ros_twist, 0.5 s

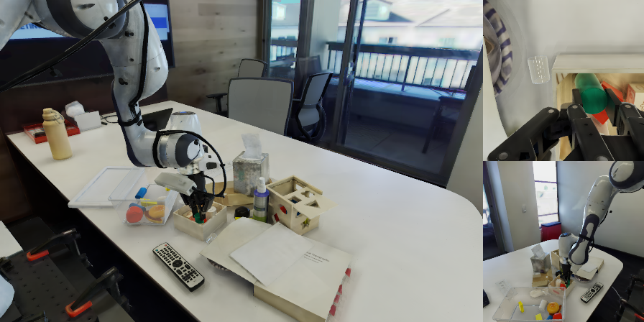R 566 23 70, 2 -6 -100, -9 99 -6, 29. Camera 41 -599 649, 69 58 -43, 64 -77 -1

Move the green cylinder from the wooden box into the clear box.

twist: {linear: {x: 0.008, y: 0.039, z: 0.205}, angular: {x: 0.02, y: 0.00, z: -0.17}}
gripper: {position: 0.000}
